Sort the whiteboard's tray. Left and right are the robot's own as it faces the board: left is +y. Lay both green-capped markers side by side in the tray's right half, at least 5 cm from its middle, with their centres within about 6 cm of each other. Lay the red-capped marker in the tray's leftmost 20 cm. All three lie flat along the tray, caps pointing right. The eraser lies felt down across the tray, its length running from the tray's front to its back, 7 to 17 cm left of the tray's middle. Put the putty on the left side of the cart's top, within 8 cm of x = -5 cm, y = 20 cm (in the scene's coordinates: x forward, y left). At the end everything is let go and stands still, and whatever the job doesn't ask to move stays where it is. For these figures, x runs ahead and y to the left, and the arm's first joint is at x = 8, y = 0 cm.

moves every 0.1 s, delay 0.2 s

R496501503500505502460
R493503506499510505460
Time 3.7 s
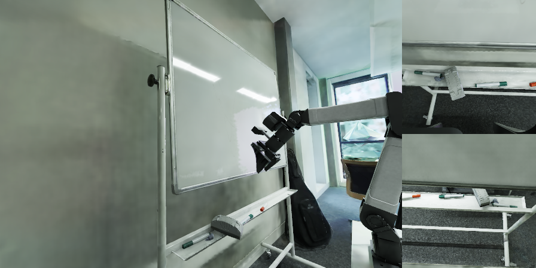C494 R562523423447567551570501571074

R488507509498516508473
R486512511497521509494
R484521512496525509510
R484529513494528508500
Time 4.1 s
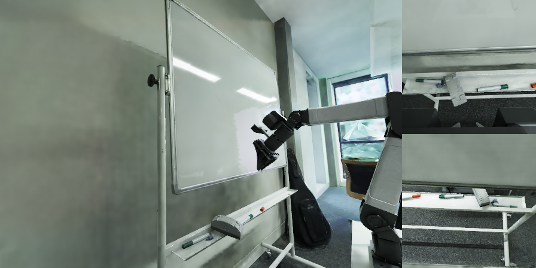C494 R559521425446563555575506566029

R485535515493530508500
R486536516493531509500
R487536516494531510500
R487536516495531510500
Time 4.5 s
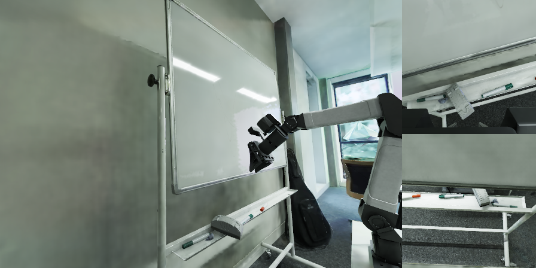C494 R552524427452560564586517548031

R488537516496531510500
R489539516496531510500
R492542516496531510500
R494543516497531510500
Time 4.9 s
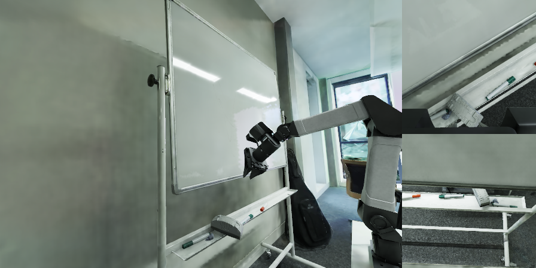C494 R547531430463558573593529524031

R496544515497531511500
R498544514497531511500
R500543513497531511500
R502543512497530511500
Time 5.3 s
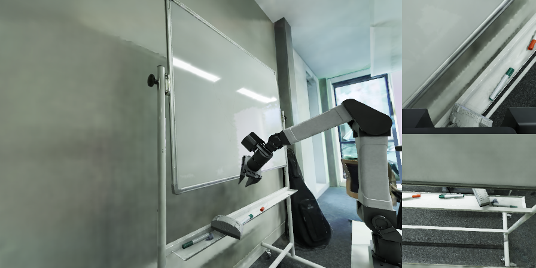C494 R542540434476557579591541498031

R504542512498530511500
R505539513498529512500
R506538515499528512500
R507537517500528512500
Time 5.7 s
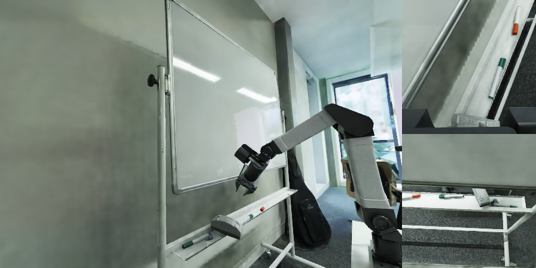C494 R541550437491558581582551473031

R508534519501523510500
R508529520501518508500
R508523518502514506500
R509520518502511504500
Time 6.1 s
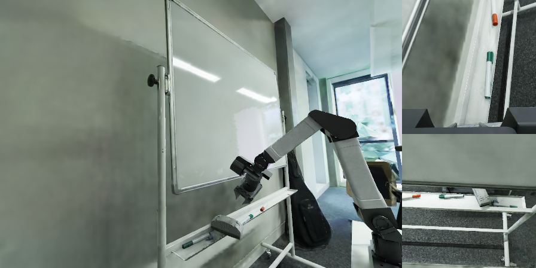C494 R541560440502559581567559455031

R509518513501508501500
R509519510501506499500
R511520508500505497500
R512522508500505496500
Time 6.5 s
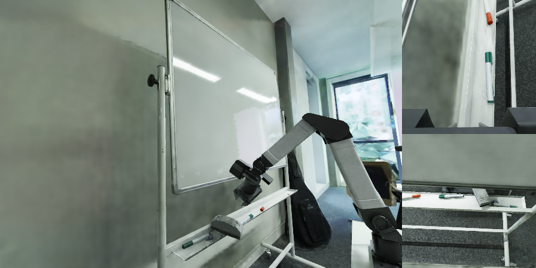C494 R541562444504558581559564451031

R514523508499505495500
R514524508499504495500
R514523506499504495500
R513521504499503495500
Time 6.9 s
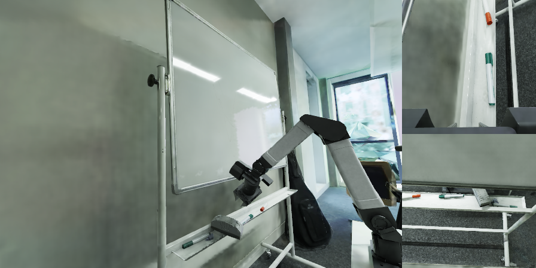C494 R541563446505558582558565450031

R512520501499503495500
R512521500498502494500
R513521500498502494500
R513522499498502494500
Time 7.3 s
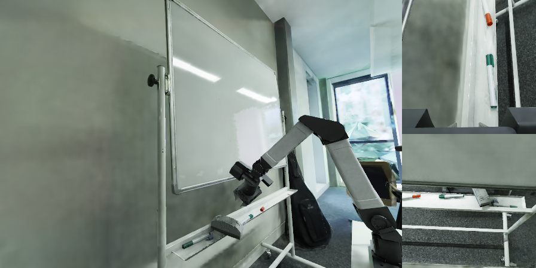C494 R542563448506557582556566450031

R512520499498502494500
R509514498499502495500
R505505500
R503499500
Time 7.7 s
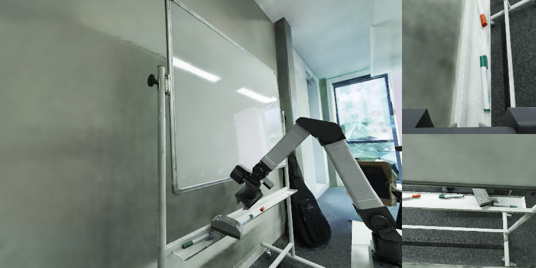C494 R544567448508558581558564449031

R502499499
hold
hold
hold
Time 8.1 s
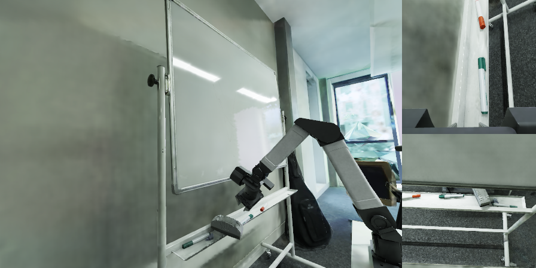C494 R545569448510557581558562448031

hold
R502506508498499497500
R505513518496499494500
R506520526494499492500
R504522531494498491500
R500519528494496492500
R497517524493495493500
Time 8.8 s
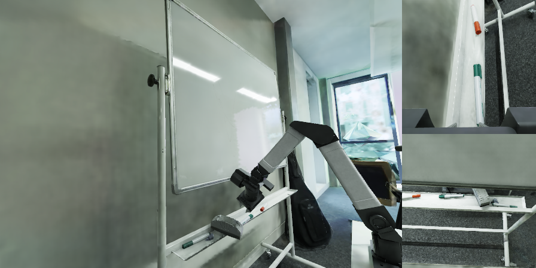C494 R549573453517559579560558445031

R496517521493495495500
R496518520493495495500
R497519516493495496500
R497519515493495496500
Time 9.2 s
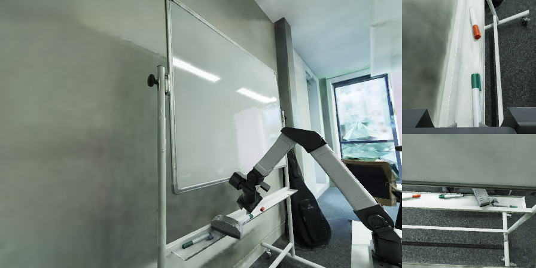C494 R552579462522560577564550442031

R496518513494495497500
R495515512494495498500
R493511508495495499500
R492509507496496500500
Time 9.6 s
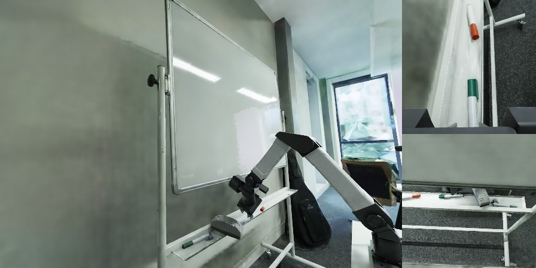C494 R554585466525562574566544440031

R492508506496496500500
R492509506496496500500
R494510506496496500500
R495510505496496499500
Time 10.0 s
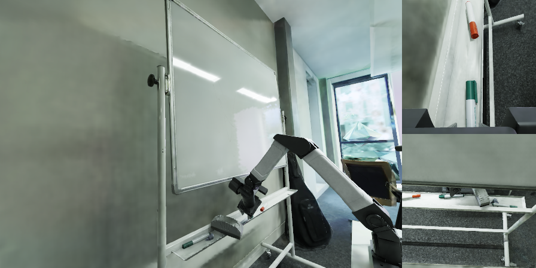C494 R554587467526563573568542439031

R494509505496497500500
R495511505496497500500
R495511504496497500500
R495509502496497500500
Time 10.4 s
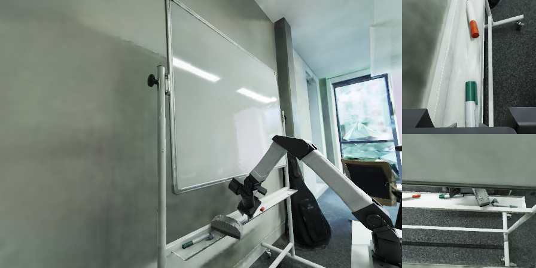C494 R555589469527564572568540439031

R495508502496497500500
R495507501496497500500
R495507501496496500500
R495507501496497500500
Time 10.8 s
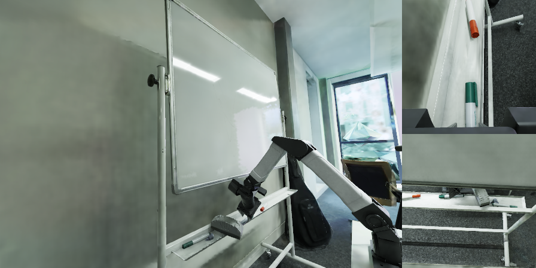C494 R555590469527564572568540439031

R495507501496497501500
R495505500497497501500
R496503499498498501500
R497503499
R497503499
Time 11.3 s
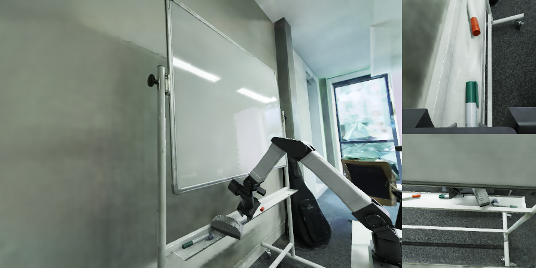C494 R554591470526565571569539439031

R497502499
R497502499
R497502499
R498502499
R498502499
R498502499
R498502499
R498502499
R498502499
R498502499
R498502499
R498502499500499500468
R498502500500499500468
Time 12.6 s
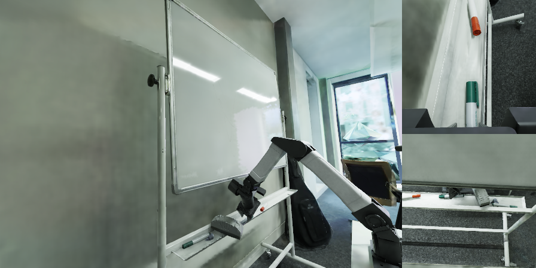C494 R554591470526565571570538439031

R499500501501500500481
R502499501500501499487
R503499500500501498487
R504499500500501498487
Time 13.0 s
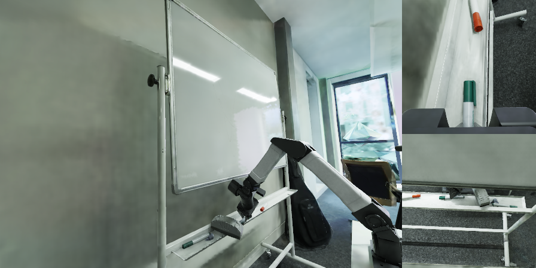C494 R553591470524566571570539440013

R503491498502501500490
R502484498503501501490
R502475496504501503490
R503466495506501504490
R503467496505501504490
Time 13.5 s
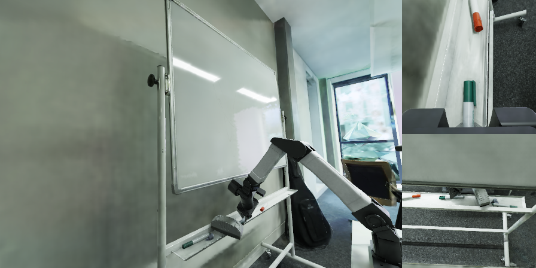C494 R553591470524566571570539440013

R501467500506501504490
R498468503506501503490
R499469504506501503490
R499469504507501503490
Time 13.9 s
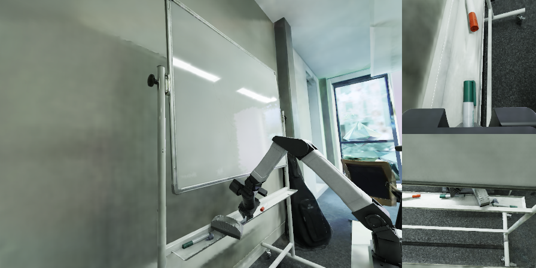C494 R554591468523567570569539440013

R499468504507501503490
R499470505507501502490
R498475506506501502490
R500485505504502500490
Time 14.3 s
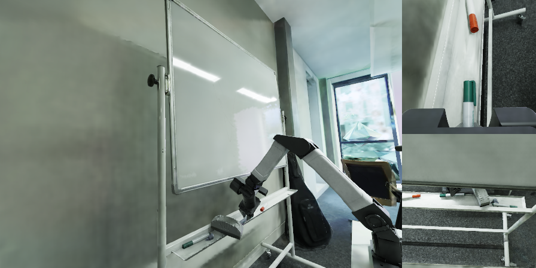C494 R554588467522567571569541440013

R503495504503502499490
R503500502
R502500502
hold
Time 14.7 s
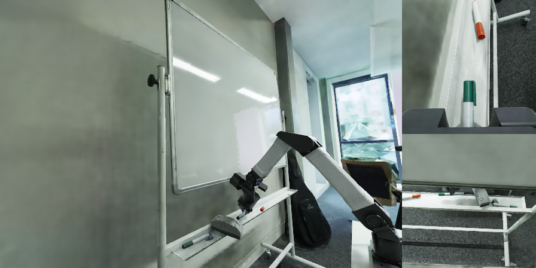C494 R553583468521565573568544441013

hold
hold
hold
hold
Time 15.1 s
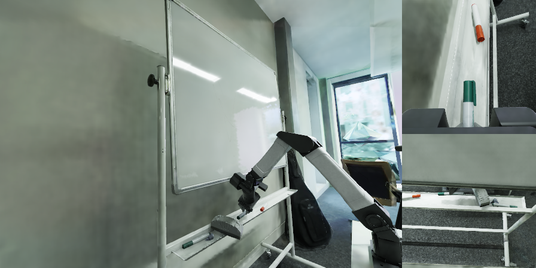C494 R554583469522564574568544441013

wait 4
R504495504500500501490
R509489508500499503490
R519485516500500504490
R528481523499500505490
R526481523499499504490
R526482523499498504490
R523486521499496504490
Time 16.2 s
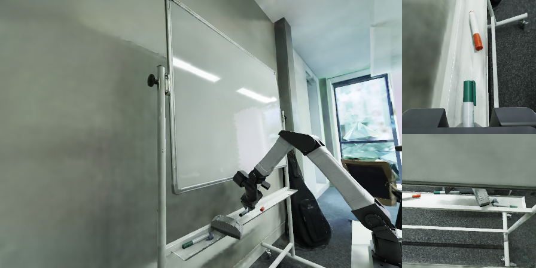C494 R560580473524564573565546439013

R526487523499496504490
R519488518499496504490
R521488520499496504490
R520487522500496504490
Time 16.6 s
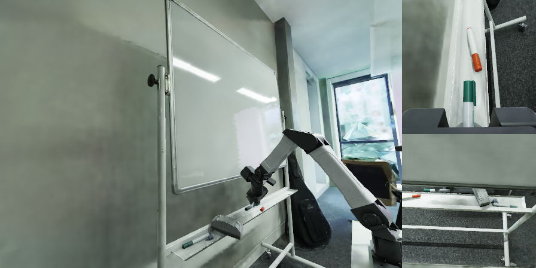C494 R570578481524565573562548437013

R523485527500496504490
R518484525501496504490
R518483529502496504490
R517487531502496504490
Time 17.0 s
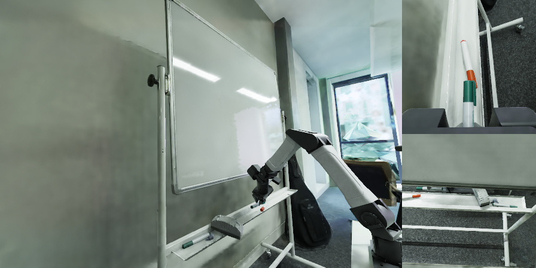C494 R579577487524566571560547435013

R520489534502496504490
R516495529501496503490
R518504528500496502490
R518512527498495502490
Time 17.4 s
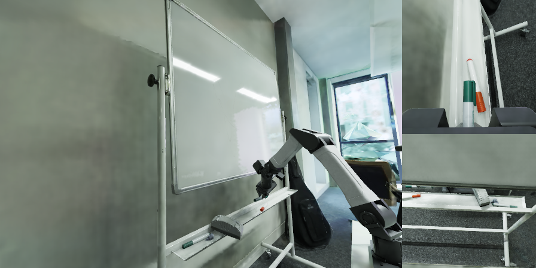C494 R587571496523564573557552436013

R521514531498496502490
R518511526498496502490
R520509528499496502490
R519510529500495502490
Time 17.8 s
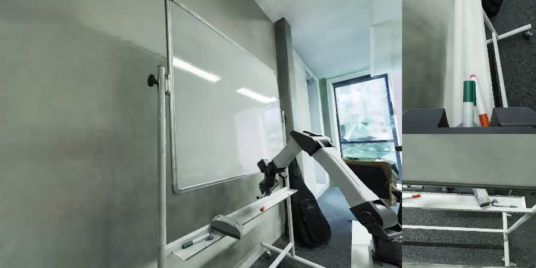C494 R593571504522564574555554437013

R521512533500495502490
R518514525499496501490
R520514525499496501490
R520514527500496501490
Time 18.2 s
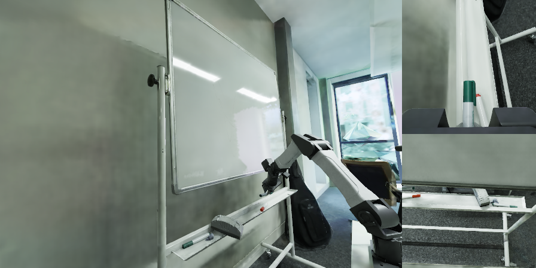C494 R602572514522562575553557437013

R523514531500496501490
R529518531500496501490
R531521528500496501490
R526522522499496501490
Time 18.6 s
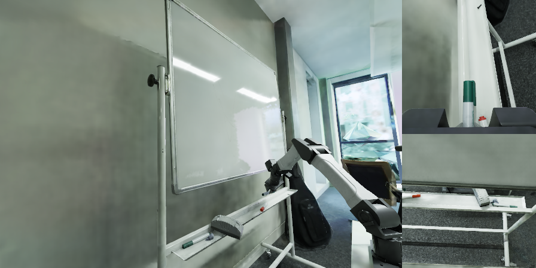C494 R609572524522560577552560439013

R519523519498495501490
R513521517499495500490
R509520514499495500490
R508520509498495500490
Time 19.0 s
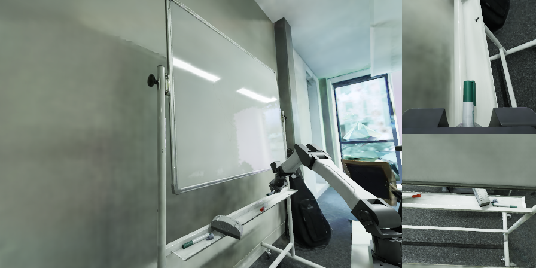C494 R620575532523558578550562439013

R508520507497495500490
R508519506497496500490
R506520506497496500490
R504522504497496500490
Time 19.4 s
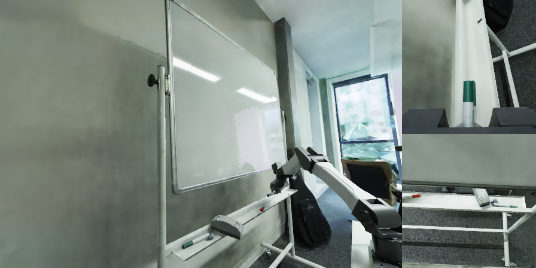C494 R622577536523557579551563441013

R503524503496496500490
R504526502496496500490
R504522502496497500490
R504520499496497500490
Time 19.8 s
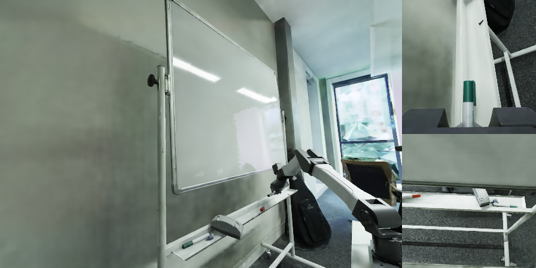C494 R623578538522556580551563442013

R503516499496497500490
R502516498496496500490
R502516498496496500490
R502518497496497500490
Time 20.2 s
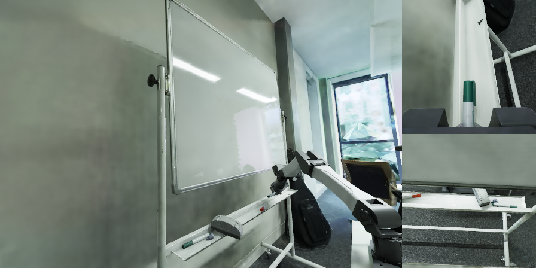C494 R623580539522556580551563442013

R502517496496497500490
R501514496496498500490
R499507497
hold
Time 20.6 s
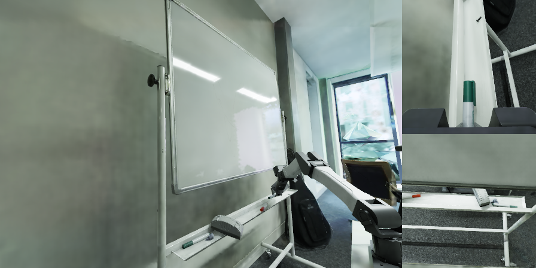C494 R624582539521557580552563442013

R498496501
R499495502
R499496502
R499497501
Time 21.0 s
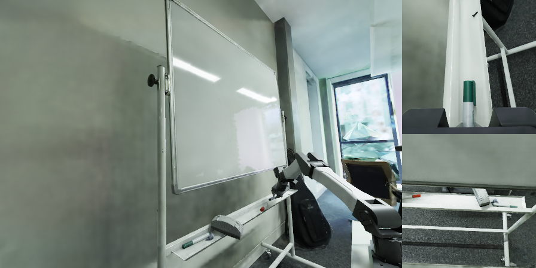C494 R624585538520559578553561441013

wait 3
R499505502
R499509505
R499512506501501500490
R498516505
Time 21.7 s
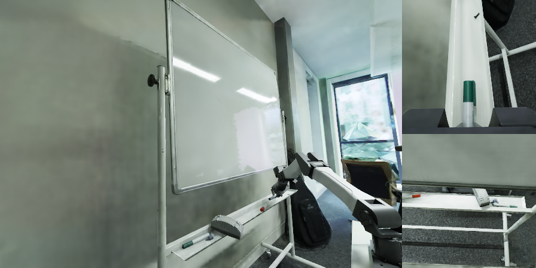C494 R624584538520559579553561441013

R498516503
R498513505
R499507505502501501490
R498506505
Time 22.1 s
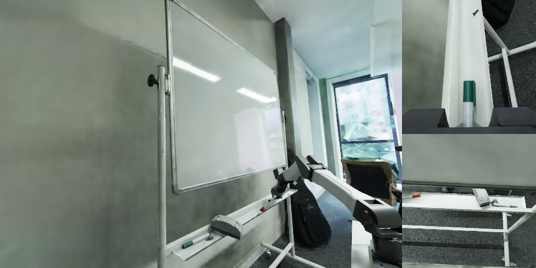C494 R624588540520559579553561441013

R497506506
R497506506
R498504504
R497503502
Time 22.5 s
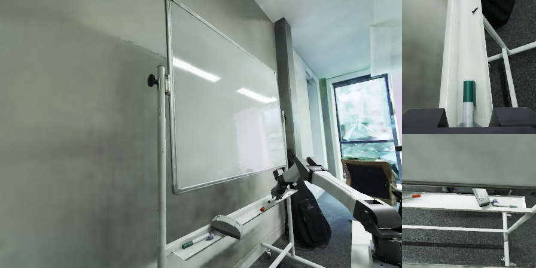C494 R624589541520558579553561441013

R497501502
R497501502
R498501502
R498501502
R498501502
R499500502
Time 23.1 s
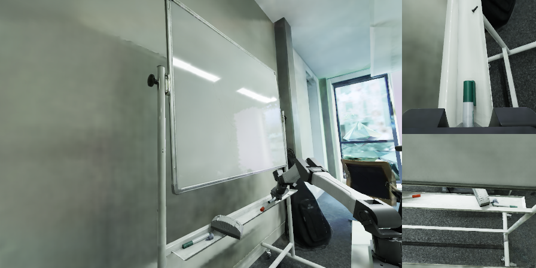C494 R624590541520558579553562441013

R500499502
R501498502
R502499501
hold
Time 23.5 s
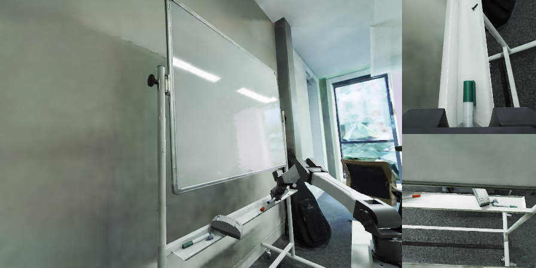C494 R623590541519558579552562442013

hold
hold
hold
R502501499
